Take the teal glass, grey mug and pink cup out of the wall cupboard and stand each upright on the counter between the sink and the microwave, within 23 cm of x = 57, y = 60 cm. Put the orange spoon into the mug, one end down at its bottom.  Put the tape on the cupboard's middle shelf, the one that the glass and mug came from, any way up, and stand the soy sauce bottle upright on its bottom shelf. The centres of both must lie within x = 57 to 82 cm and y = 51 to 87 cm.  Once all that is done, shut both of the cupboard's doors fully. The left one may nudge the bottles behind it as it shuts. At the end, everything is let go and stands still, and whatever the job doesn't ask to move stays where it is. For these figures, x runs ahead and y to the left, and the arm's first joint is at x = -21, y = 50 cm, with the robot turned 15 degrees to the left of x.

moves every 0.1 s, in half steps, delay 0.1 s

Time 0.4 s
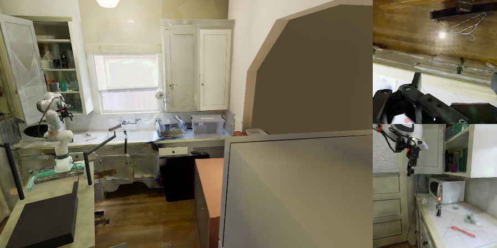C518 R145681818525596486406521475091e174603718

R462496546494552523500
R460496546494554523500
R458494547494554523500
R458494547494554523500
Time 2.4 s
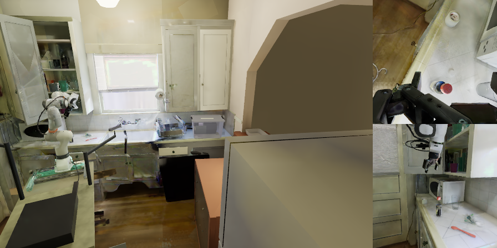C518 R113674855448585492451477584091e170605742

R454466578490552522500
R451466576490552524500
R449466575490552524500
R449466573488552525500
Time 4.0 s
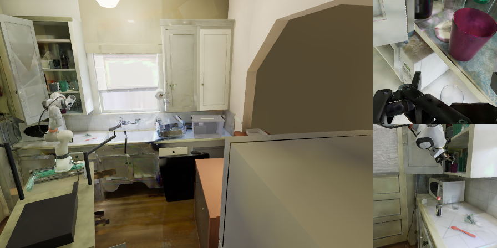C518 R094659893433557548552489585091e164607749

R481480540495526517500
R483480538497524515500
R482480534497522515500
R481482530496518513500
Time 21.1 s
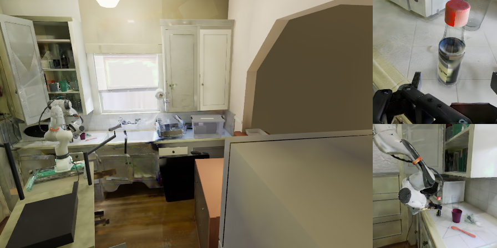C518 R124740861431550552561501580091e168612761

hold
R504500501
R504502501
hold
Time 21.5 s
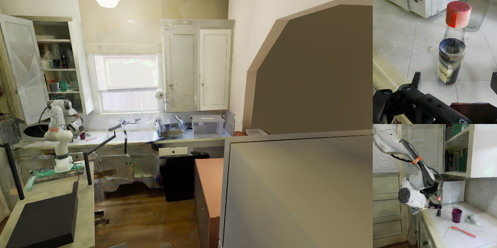C518 R124740861431550553561500579091e168612760

hold
hold
hold
hold
R485508515498500500482
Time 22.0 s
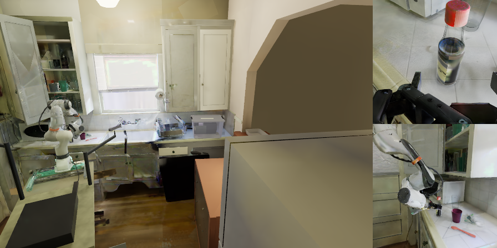C518 R124740861431550553561500579091e168612761

R471514528498498500482
R450526546498498500484
R440538560498498498494
R444546559
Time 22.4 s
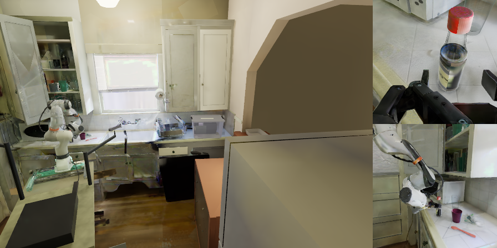C518 R120740864430549553560500580072e166613763

R449550554
R456548549
R464544546
R471538538
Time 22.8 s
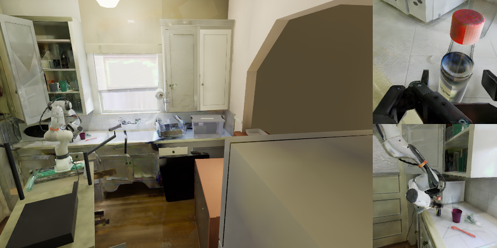C518 R113744869430550552560500580072e163617768

R474534533
R477530531
R479528528
R479528526
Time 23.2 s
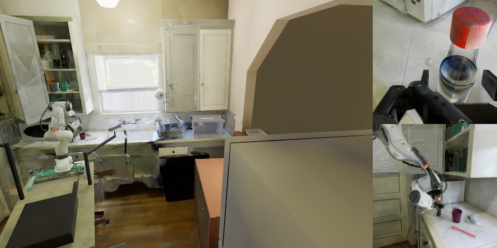C518 R111746871430550552560500580072e162619772

R478528524
R478528524
R484526521
R487522519
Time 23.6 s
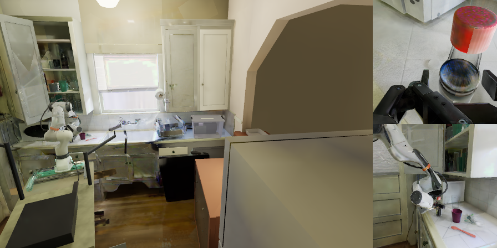C518 R109748873430550552560500580072e161620773

R491520516
R492518514
R492516512
R494514509
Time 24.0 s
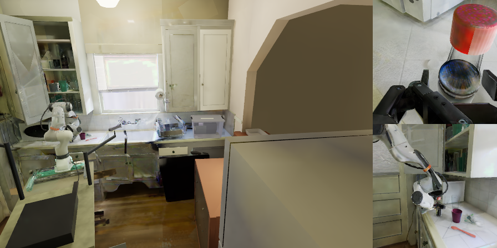C518 R108749874431550552560500580072e160621774

R498510509
R501506506
R505502505
R504498501
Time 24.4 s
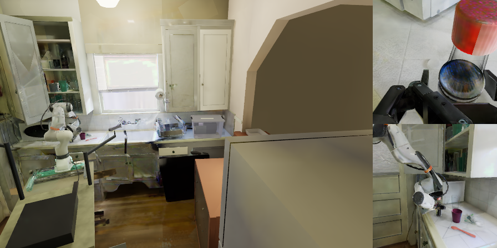C518 R107751875431551551560500580072e160623776

R502496500
R499496496
R497496496
R499496496
R499496496
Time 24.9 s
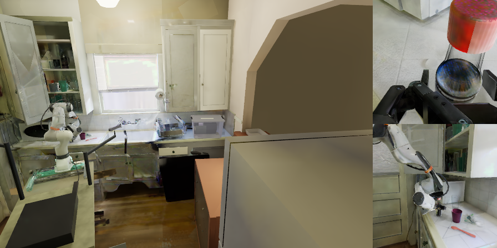C518 R108751875431551551560500580072e160623776

R502496498
R502496498
R500496498500500500460
R500496498500500500460
R500496498500500500460
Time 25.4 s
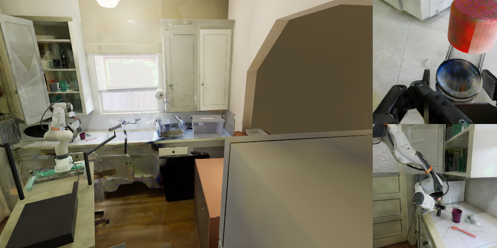C518 R108751875431551551560500580065e160623776

R500496498500500500460
R500496498500500500460
R500496498500500500460
R500498498500500500460
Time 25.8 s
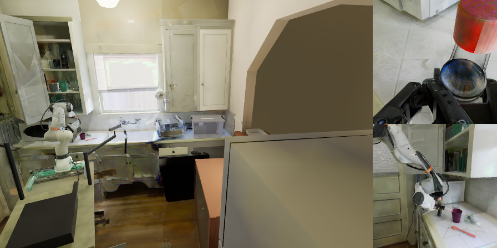C518 R107751875431551551560500580045e160623776

R500498498500500500460
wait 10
R500476502
R500456502
R501416504
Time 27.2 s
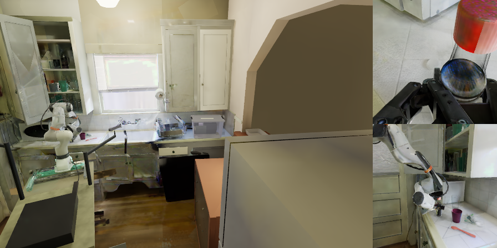C518 R107750875431551552560500580045e161622775

R500386502498504502490
R498358502498508502490
R496344503496512503490
R497338505496516501490
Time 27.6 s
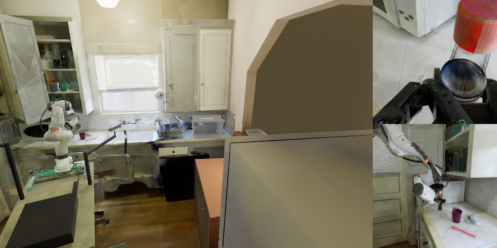C518 R108735878433550555562498578045e162616767

R495338507496518501490
R497340507496518503490
R499344506494516503490
R503346507494512503490
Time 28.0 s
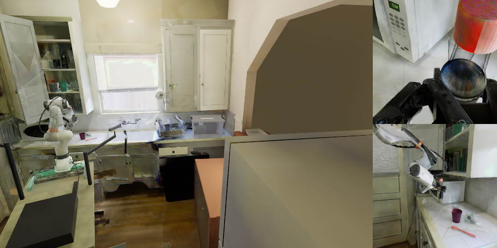C518 R107707879439550561570498571045e164609752

R506346509496510503490
R506346511496510503490
R507346513496508503490
R509348525496510503490
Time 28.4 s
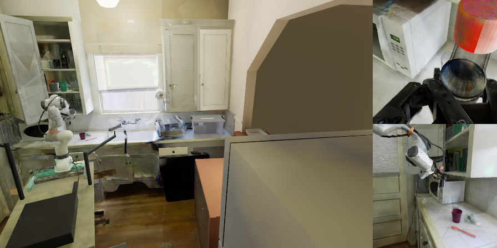C518 R109684880441550564573499568045e166605740

R511348537498512502490
R519362566498520502490
R525374591496524503490
R520408608496524503490
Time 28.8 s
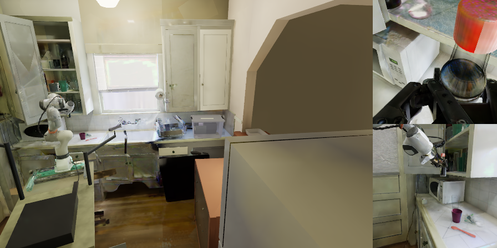C518 R112662884446550568578498563045e168604735

R512436618496522503490
R504464615496518503490
R487486623496514503490
R475496627496512503490
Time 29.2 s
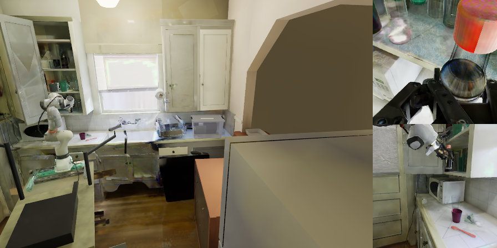C518 R114652894452550572582499557045e167605738

R475502606498510502490
R468508608498508502490
R460512609
R465510594
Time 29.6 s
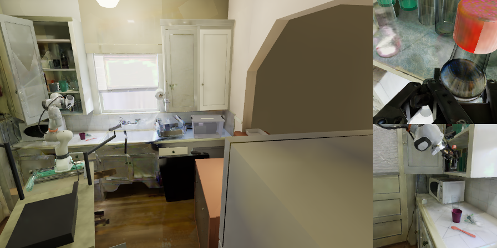C518 R111652904454551573584499554045e165607748

R461514595
R462516591
R463516586
R470514577
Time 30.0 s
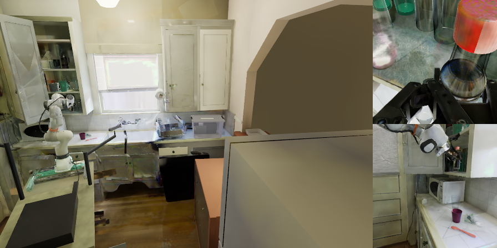C518 R106653914454551573585499553045e162611757

R476518568
R483522560
R488524555
R489524551
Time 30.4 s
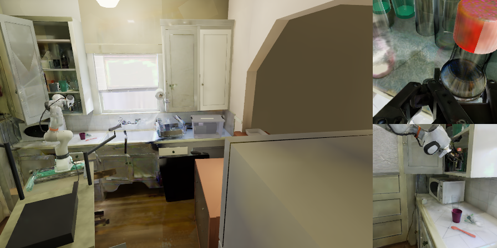C518 R103655918454551573585500553045e161613761

R492526546
R494526542
R495528538
R495526536
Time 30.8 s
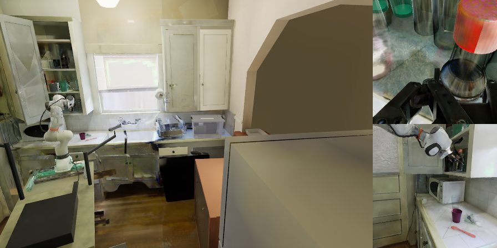C518 R103657920454551573585500553045e160615764

R494522534
R494516532
R496512531
R495510529
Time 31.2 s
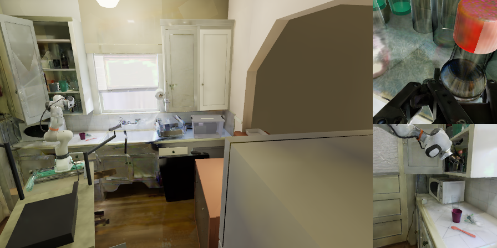C518 R103659920455551573585500553045e159615765

R495510529
R495510527
R498506521
R498502513
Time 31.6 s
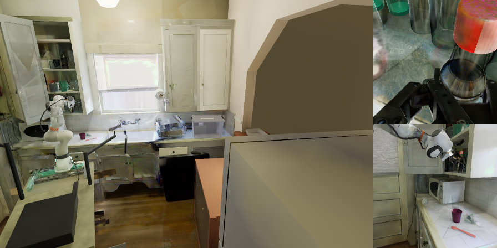C518 R102660923455551573585500552045e159616767

R499498506
R500496500
R501496496
R503498493
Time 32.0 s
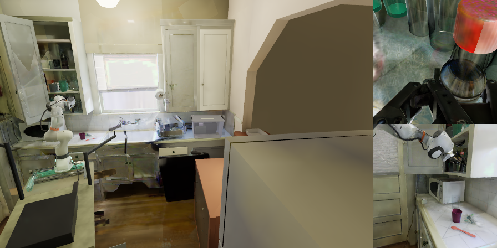C518 R102660925455550574585500552045e158618769

R503500493
R503500493
R503502493
R503502493
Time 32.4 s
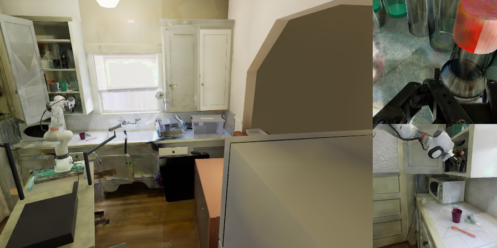C518 R102660925455550574585500552045e159618769

R503502493
R503502493
R501502494
R501502494
R501502494
R501500494
R501500494
R501498496
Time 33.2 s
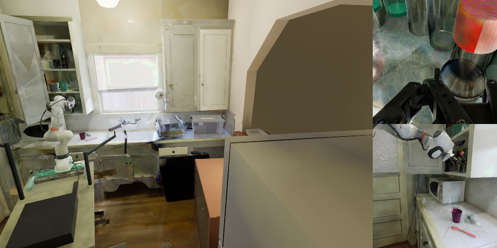C518 R102660924455550574585500552045e159618768

hold
hold
hold
hold
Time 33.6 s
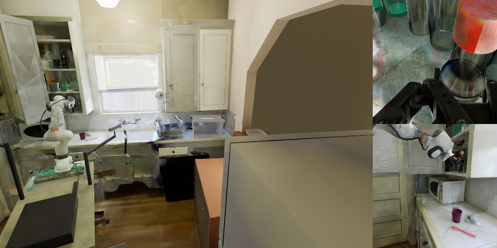C518 R102660924455551574585500552045e159617768

hold
R500500502500500500528
R500500500500500500528
R500500500500500500528
R500502500500500500521
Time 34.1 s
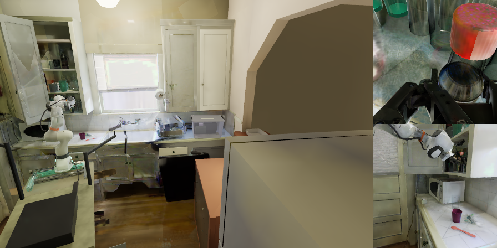C518 R102659924455550574585500552056e159617768

R500508502500500500512
R500514502
R500514502
R498512502
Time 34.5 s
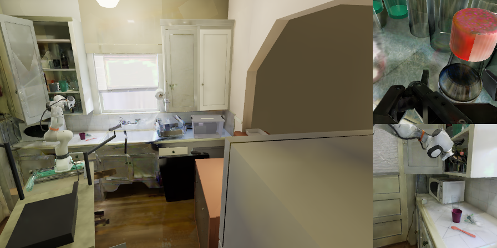C518 R102659924455550574585500552073e159617767

R498508502
R499504504
R499502504
R499500504
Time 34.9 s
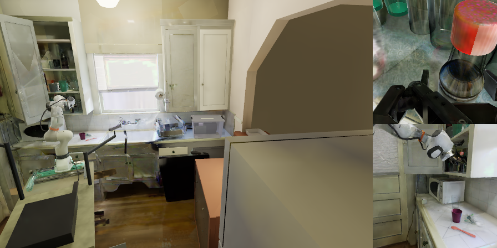C518 R102660923455551573585500552073e159617767

R499498504
R499496504
R499496504
R499496504
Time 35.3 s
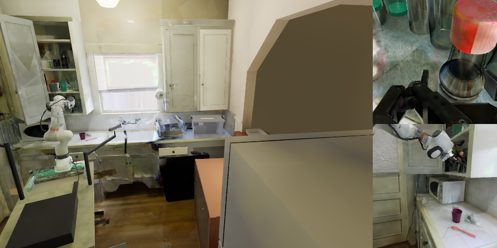C518 R102660923455551574586501552073e159617768

R499498504
R499498504
R499498504
hold
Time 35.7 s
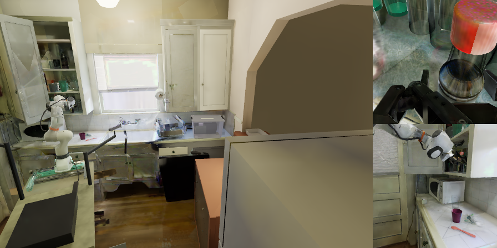C518 R102660924455550574585500552073e159617768

hold
hold
hold
hold
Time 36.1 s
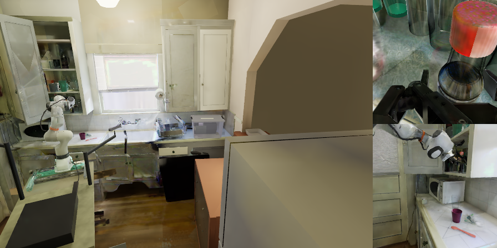C518 R102660924455550574585500552073e159617768

hold
R509490484498500500518
R517482470498500500518
R532462443498498500516
R547446414498498500506
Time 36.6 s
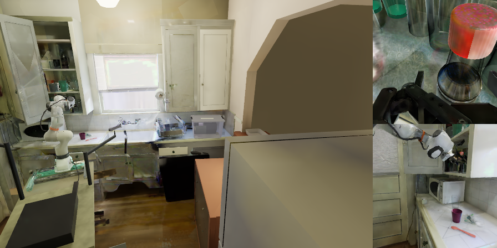C518 R103659924455549574586500552088e159617767

R545422392498496500500
R536406377498492500500
R510392382498488500500
R492386392498484502500
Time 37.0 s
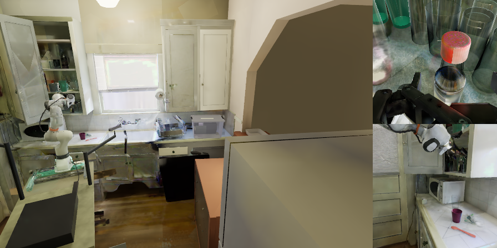C518 R107646916454546575585500553091e162611758

R481386402500484502500
R479390410501486504500
R479392412501490506500
R479392412503492506500
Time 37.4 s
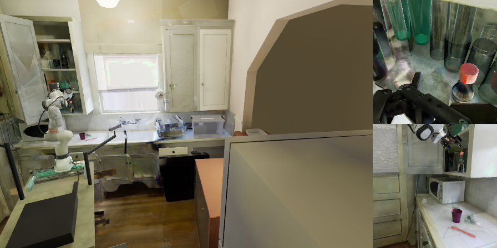C518 R103625904447542574581499559091e165607746

R486390413504494509500
R490386414506496511500
R507382440507496513500
R519378462507494515500
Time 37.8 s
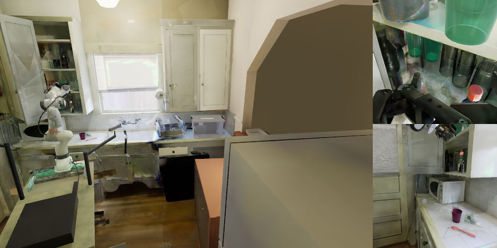C518 R100603894442533575578497562091e167604738

R533386494507494515500
R545396520507492513500
R542422531505492507500
R536444538505494505500
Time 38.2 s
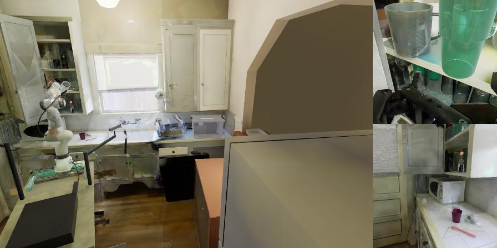C518 R104588893439525575577499563091e168604736

R520470531
R508490521
R502500512
R503504504
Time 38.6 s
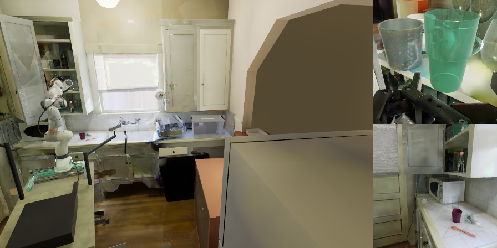C518 R107582897437521575577499564091e168605740

R504504501
R504504499
R506504499
R504504499
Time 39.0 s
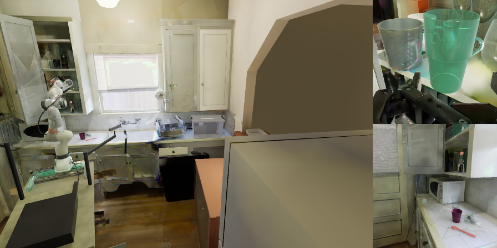C518 R107582897437522574576499565091e168605741

hold
hold
hold
hold
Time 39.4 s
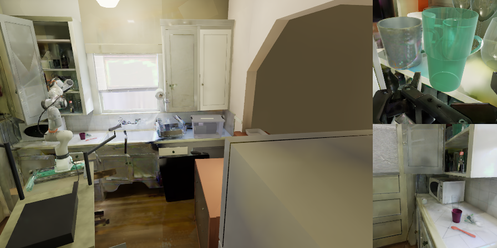C518 R107582897436523574576499565091e168605741

hold
hold
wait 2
R496502509498494500500
R489506516498488500500
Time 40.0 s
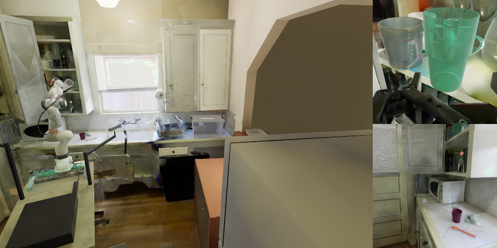C518 R107582897436523574575500566091e168605741

R478508533500482500500
R466510547502478500500
R458512557504480499500
R456510559504484499500
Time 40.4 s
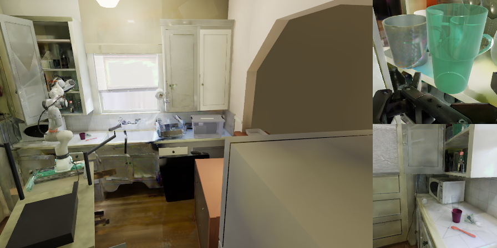C518 R103585900429524567569502573091e167607747

R468504547504490499500
R471498540504494499500
R471494532
R473494528
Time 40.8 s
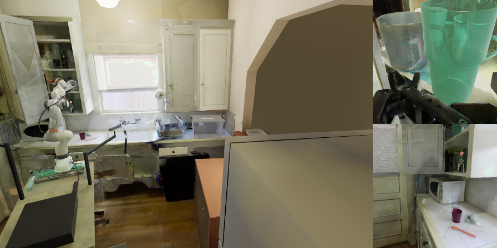C518 R099587906427524564566502575091e165609754

R476498525
R482500524
R486500521
R488500521
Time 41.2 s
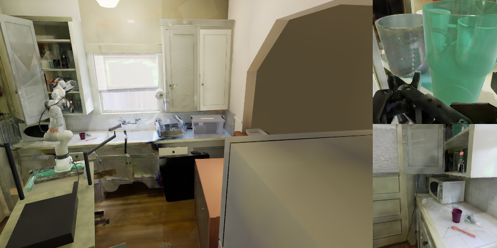C518 R095587909426523563565501576091e163611758

R488498521
R490500520
R493498518
R499498515
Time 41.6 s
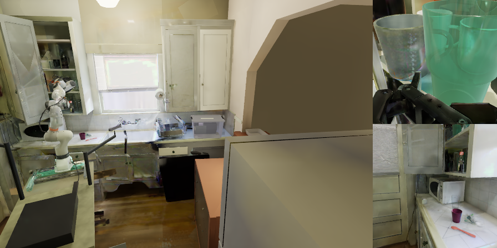C518 R093588910425522563564501577091e162612760

R502496512
R504496509
R503496507
R503498507
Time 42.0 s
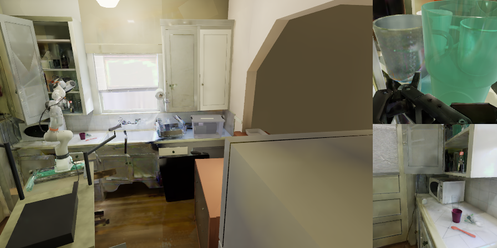C518 R092588911425522563564500577091e162613761

R503498507
R503498506
R503498506
R503500504
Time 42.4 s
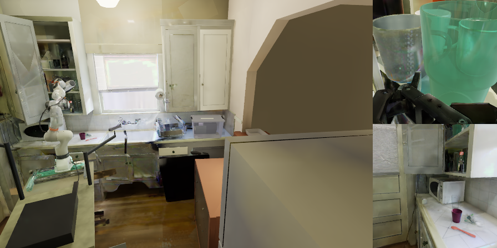C518 R092587912426523564565500576091e162613762

hold
hold
hold
hold
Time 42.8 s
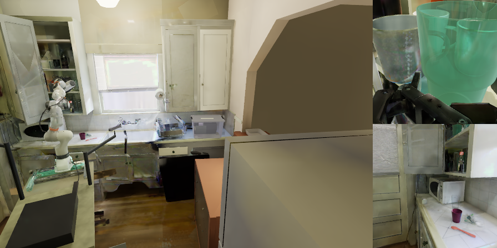C518 R093587912427523564566500575091e162613762

hold
R500500498500500500460
R500500498500500500460
R500500498500500500460
